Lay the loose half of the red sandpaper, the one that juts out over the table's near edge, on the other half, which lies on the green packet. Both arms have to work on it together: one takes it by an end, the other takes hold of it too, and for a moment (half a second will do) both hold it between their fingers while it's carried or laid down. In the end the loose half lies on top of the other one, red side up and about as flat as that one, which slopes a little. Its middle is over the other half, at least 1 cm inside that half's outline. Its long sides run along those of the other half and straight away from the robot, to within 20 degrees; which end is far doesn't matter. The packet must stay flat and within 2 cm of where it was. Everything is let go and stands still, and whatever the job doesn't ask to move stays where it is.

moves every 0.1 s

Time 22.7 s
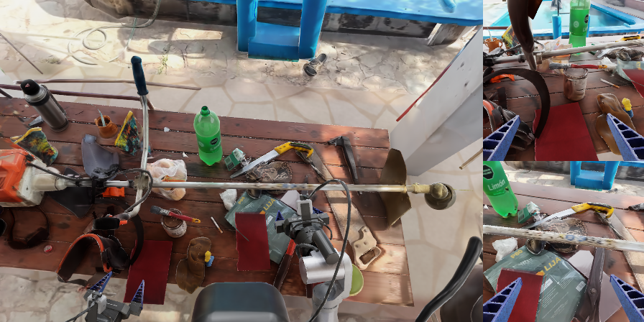C560 R549760353486556582599500517104e560758247 L417765300525528593597497475103e400701183

R495503505502502505463 L497506497499499495478
R489505510504504510463 L495511493498498490478
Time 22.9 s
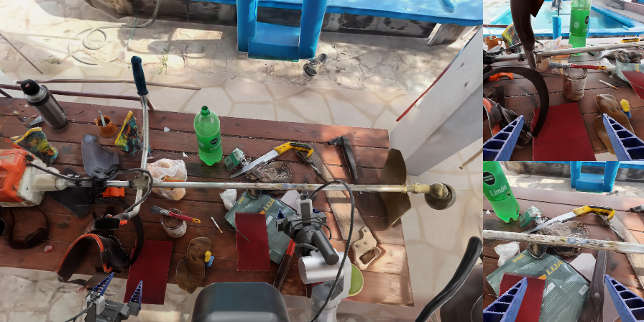C560 R547760355485553584599504515082e559758246 L417766299525528593597492476089e399701184

R484511510504506514476e496502484 L492517490496497486488
R481512510505507516494e500501481 L491520489495497484500
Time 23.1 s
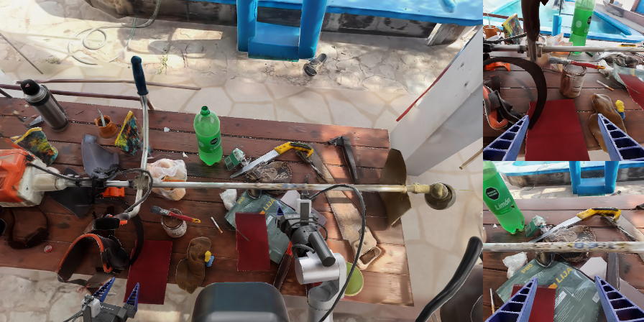C560 R544761357484548586598515510068e557759243 L415769297526527593596481479082e398701185

R480515506504505516500 L491522489495497483500
R479515503504504518500 L491521489496497483500
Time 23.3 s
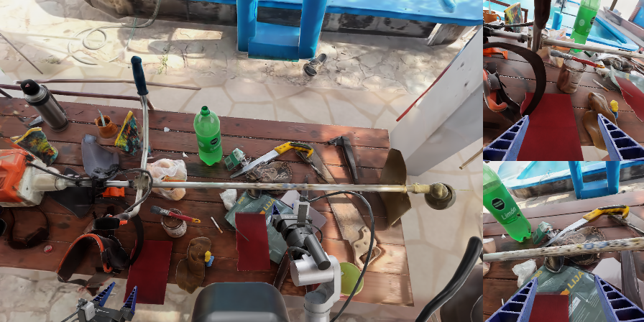C560 R539764358481542589596526508068e555759239 L414773295528527592593468481082e395702187

R479514500503504519500 L491521490496497483500
R479515498503504518500e501499479 L491521490495497483500
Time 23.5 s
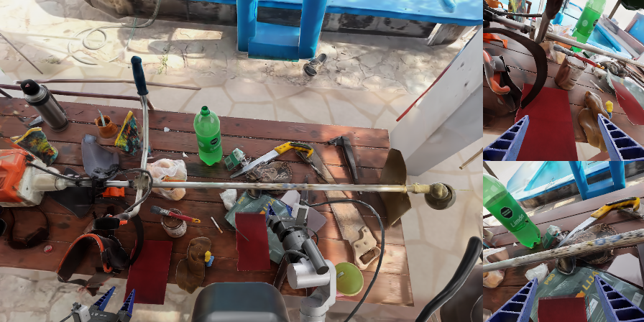C560 R535766359478537590592540506068e553759235 L412777293529525592588455485082e393704189

R479514496503504518500e506498479 L492521491495497484500
R479516492501502518500 L492521491496497484500
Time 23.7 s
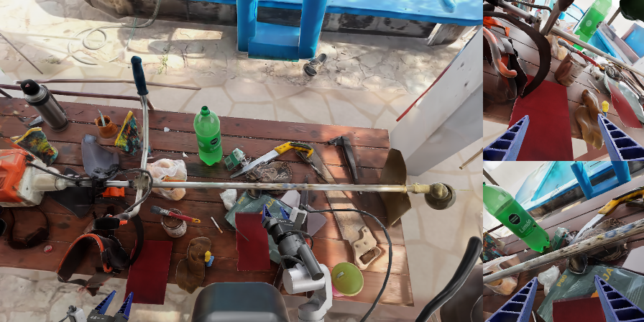C560 R531768358476532592586551505068e554759230 L410781291530525592582444488082e391706192

R479513489501502519500 L493521492496497483500
R480512488501502519500 L493522492496498483500
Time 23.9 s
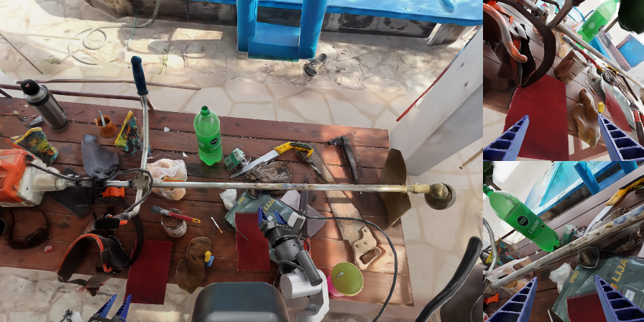C560 R526770356473527593578563504068e553758226 L409785289531523592574434491082e390709195

R480513485500502519500e512495481 L493521492496498484500
R481512484500502519500e519495482 L493522493495497484500
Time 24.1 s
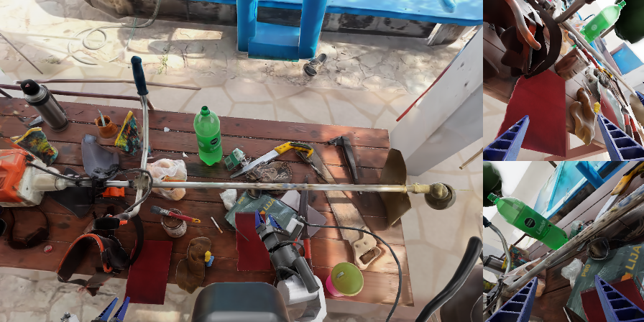C560 R523772353471522593568574503068e555757223 L408790288533522592566425495082e389712197

R481511481500500518500 L494521493495497484500
R482511479500500519500 L494521494496497484500
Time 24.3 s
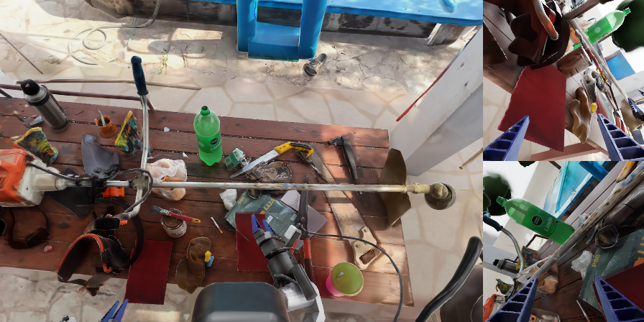C560 R519773349469517593557582504068e558756219 L407794286533521592556417498082e389716200

R484510477499500519500 L494521494496497483500
R483509476498500519500 L494521495496497483500
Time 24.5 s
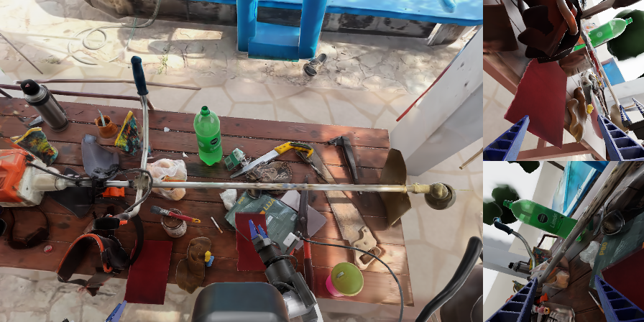C560 R516775344467513593544590503068e562754216 L406798285534519592544410502082e390721203

R485507475499500518500 L495521495496497484500
R485506473499499518500 L496521495496497484500
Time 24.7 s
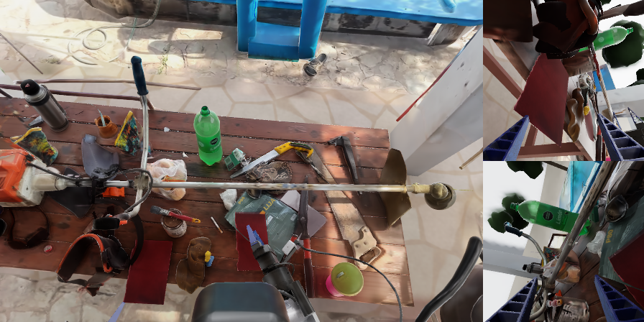C560 R513775339465509593532595503068e566753214 L405802284534517593532406505082e391726205

R491506483499499511500 L498514497497498491500
R492504485499499509500 L498512498497499493500
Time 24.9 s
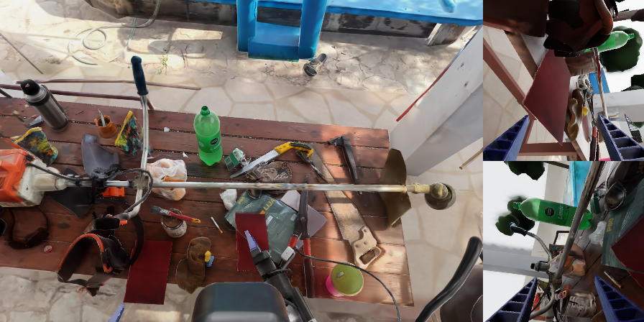C560 R511776336464507593524597502068e570752214 L405804283534517593526404508082e392730207

R493500484499500511500 L498512498497498490500
R492502483498499510500 L498512499498498491500
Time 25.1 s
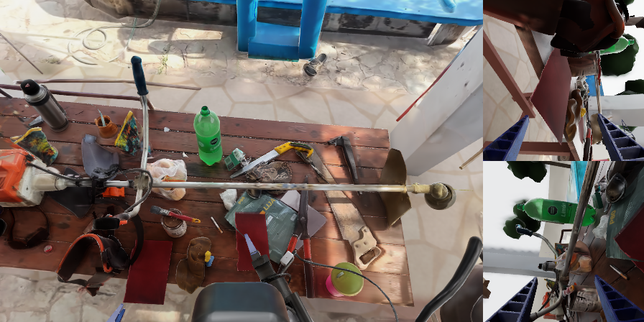C560 R510776333464504593516599502068e572751214 L404806283533516593518402510082e394732209

R495502489499499507500 L499508499499499494500
R497502491499499506500 L499507499499500496500
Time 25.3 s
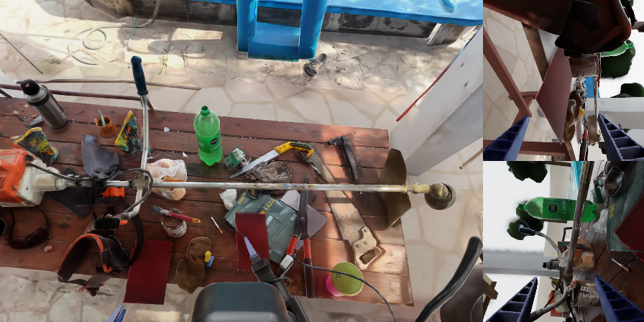C560 R509776330463503593511599501068e574750214 L404808283534515593514402511082e395735211

R497501492499500506500 L499507499499500496500
R497501492500500505500 L499506500499499496500
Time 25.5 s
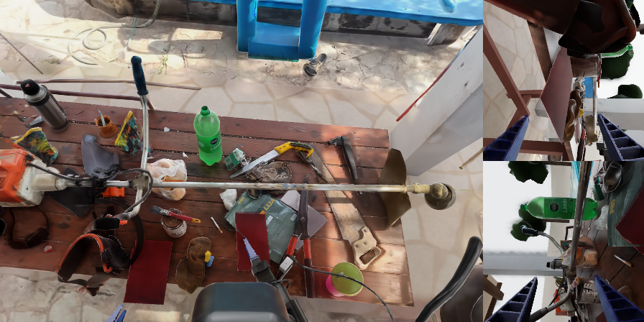C560 R508776329463502593507600501068e576750214 L404809282534514593511401511082e396737212

R497501493500500504500 L500505500499499496500
R497500495500499503500 L500504499499500497500
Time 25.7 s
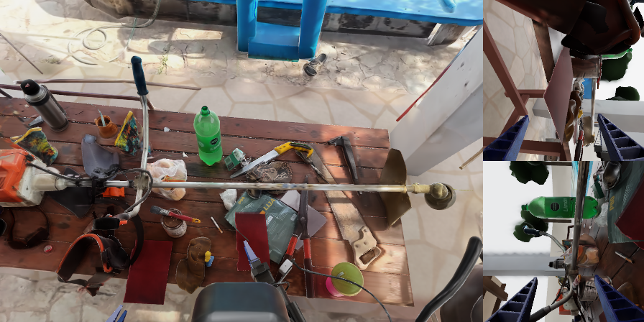C560 R508776328463501593504600501068e576750215 L404810282534514593508401512082e397738213

R498499495500499503500 L499504500499500498500
R499500495500500502500 L500504500499499497500
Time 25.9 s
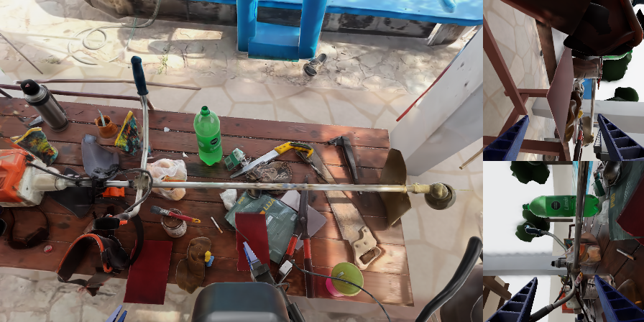C560 R508776327462500593502600501068e577749215 L403811282533514593507401513082e398739214

R498501495499500502500 L501503500499499497500
R498501496499500503500 L500502500
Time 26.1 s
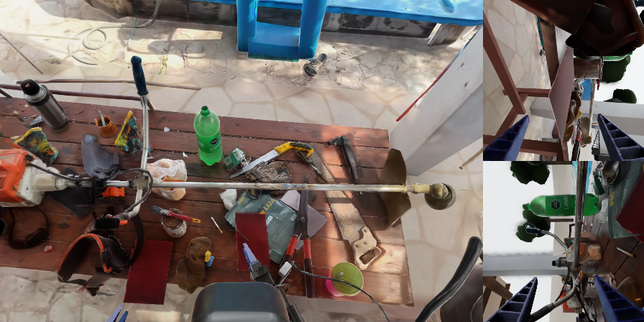C560 R507776326462500593501600500068e577749214 L403811282533514593505401513082e398740214

R499500498
Le505504501
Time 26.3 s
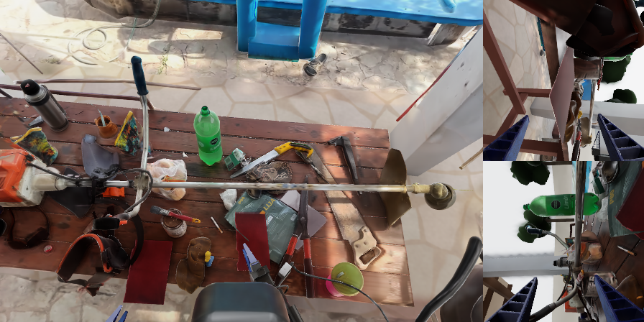C560 R507776325463500593500600500068e577749214 L404811282534514593505401513082e398740214

Le505504500
L497501500
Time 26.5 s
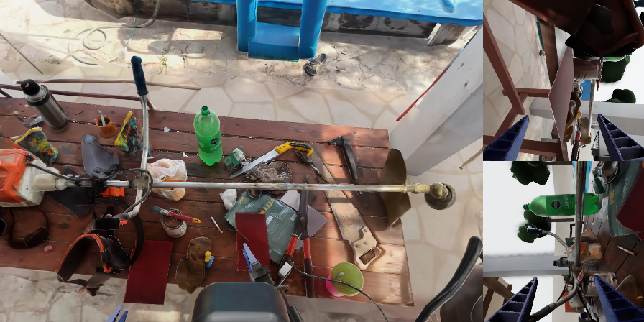C560 R507776325462500593500600500068e577749215 L403811282533514593505401513082e399741214

hold
hold
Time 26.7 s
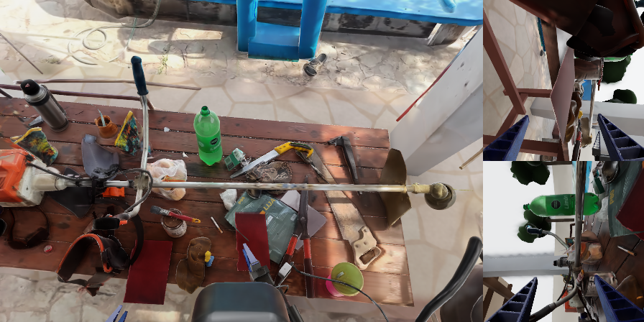C560 R507776325462500593500600500068e577749215 L403812282533514593505401514082e399741214

hold
hold
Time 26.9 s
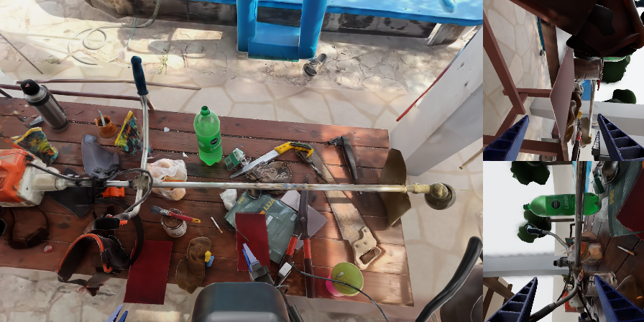C560 R507776325462500593500600500067e577749215 L403812282533514593505401513082e399741214

hold
hold
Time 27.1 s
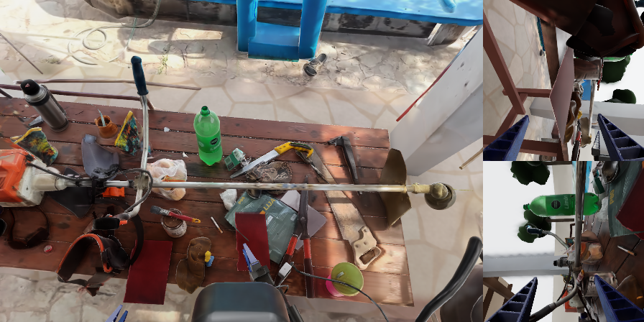C560 R507776325462500593500600500067e577749215 L403812282533514593505401513082e399741214

hold
L505501514502500499500
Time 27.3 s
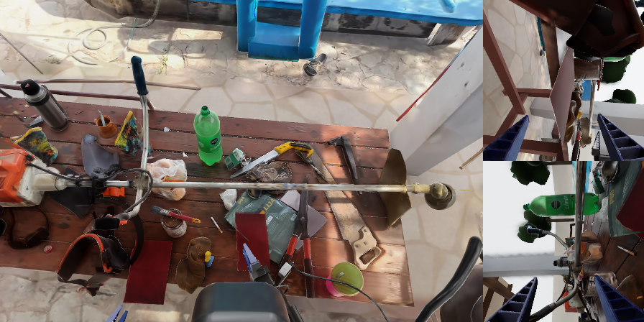C560 R507776325462500593500600500067e577749215 L403812283533514593505401513082e399741215

L510502528504500498500
L509500524503500499500
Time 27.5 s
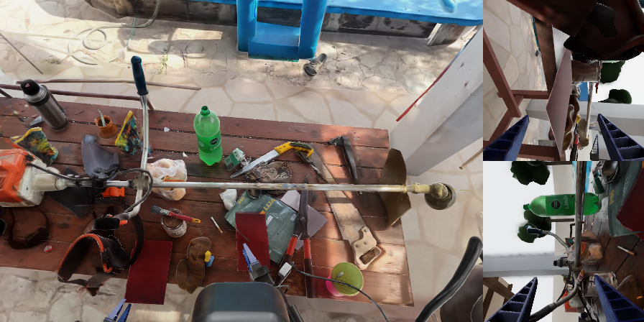C560 R507776325462500593500600500067e577749215 L406812289533511594503401510082e401744218

L506500517502500499484
L506500518502500499484
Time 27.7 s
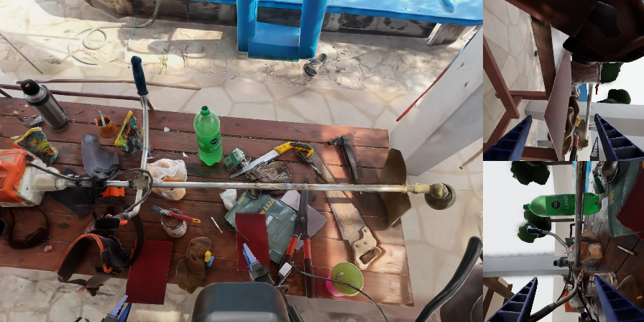C560 R507776325462500593500600500067e577749215 L407812292533510594503400509071e401744219

L505499514502500499460
L502498505501500500460
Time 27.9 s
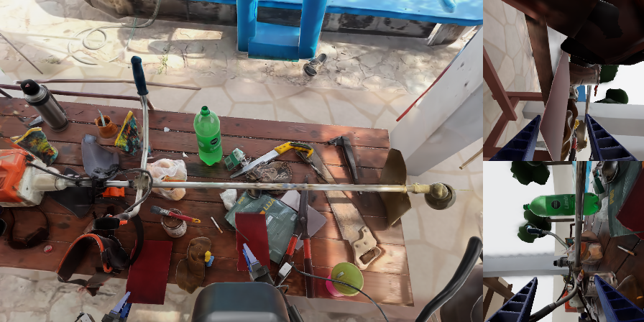C560 R507776325462500593500600500067e577749215 L408812294533508594502400508045e401745220

L500497501501500499460
L499496500501500499464
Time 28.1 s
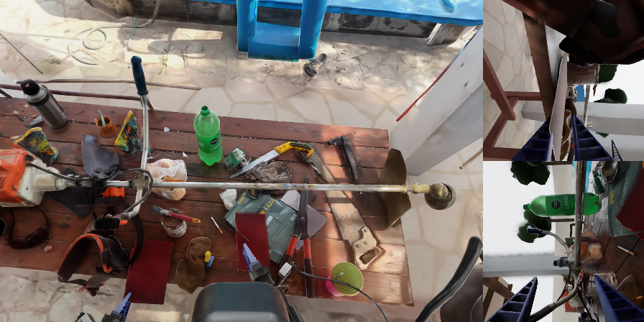C560 R507776325462500593500600500067e577749215 L408811294533508594501400508014e401745220

L499496500502500499477
L499494501502500498495
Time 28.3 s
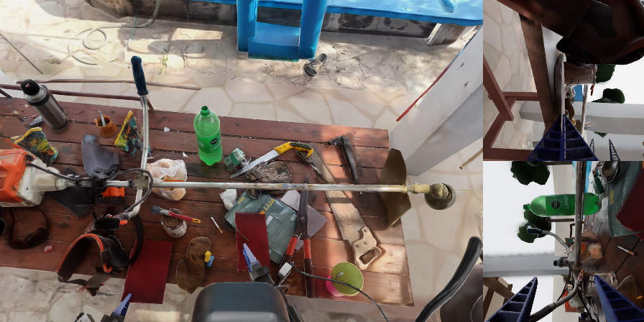C560 R507776325462500593500600500067e577749215 L407810294534506594500400506002e402745220

L506493498502499498500
L512490496502499497500
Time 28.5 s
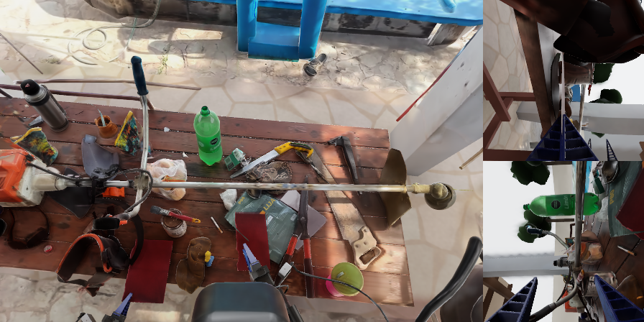C560 R507776325462500593500600500067e577749215 L409809293533504594498400505002e402745219

L522489492502498496500
L529487493502498496499
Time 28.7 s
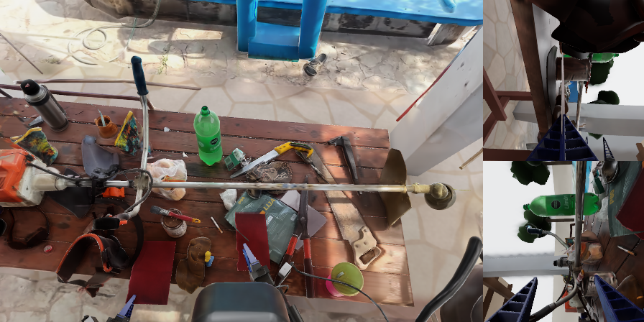C560 R507776325462500593500600500067e577749215 L414807292532503595496400504002e402743214

L529488494502498496499
L526486495502499498499e510493474
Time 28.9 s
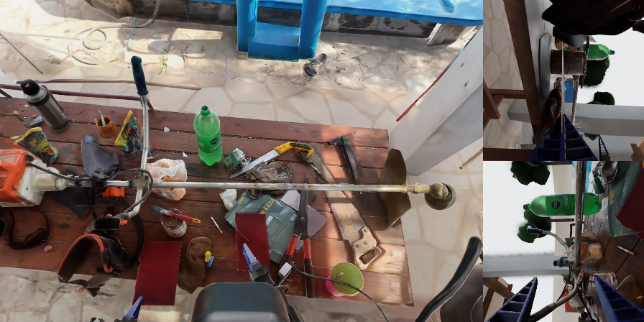C560 R507776325462500593500600500067e577749215 L420805291531501595494400503002e403742209

L528483496e509489472
L523483497
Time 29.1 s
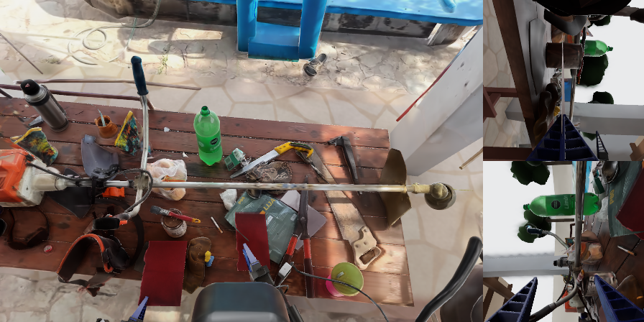C560 R507776325462500593500600500067e577749215 L426802290531500595494400502002e405740204

L524475498
L525466498
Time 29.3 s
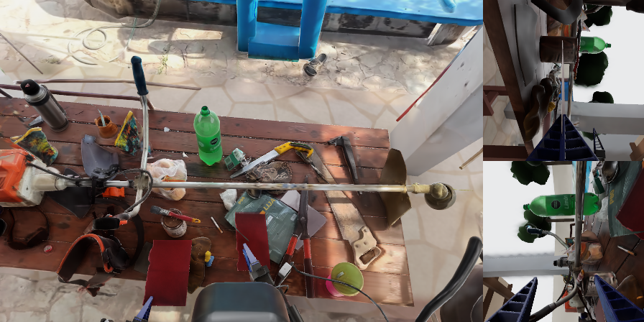C560 R507776325462500593500600500067e577749215 L431797290531500595494400502002e405736199

L521461499
L516462501
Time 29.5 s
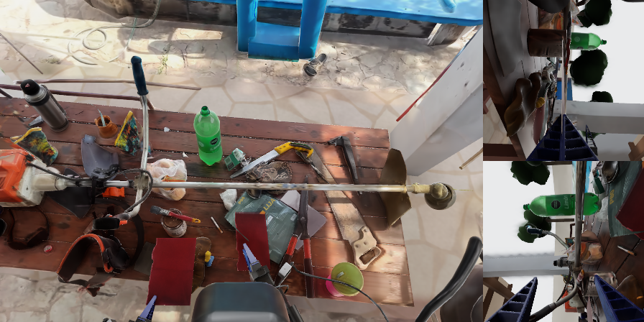C560 R507776325462500593500600500067e577749215 L435789289531500595494400502002e405731195

L508477501
L503492500
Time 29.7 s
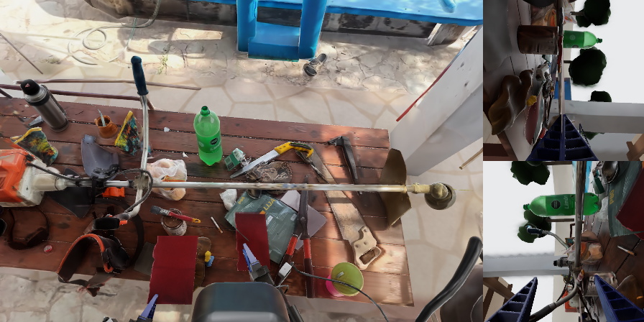C560 R507776325462500593500600500067e577749215 L436785290531500595493400502002e404728193

hold
hold
L509490503
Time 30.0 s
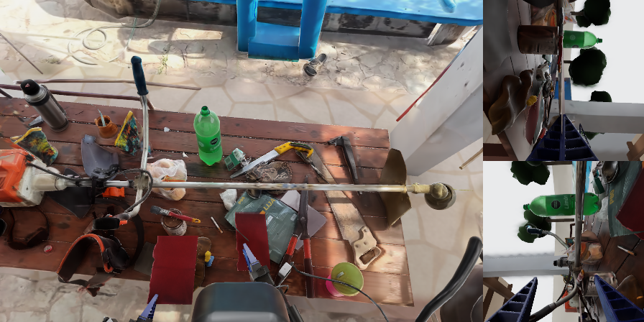C560 R507776325462500593500600500067e577749215 L437785290531500595494400502002e404728192

L519481506500501501499
L526480511
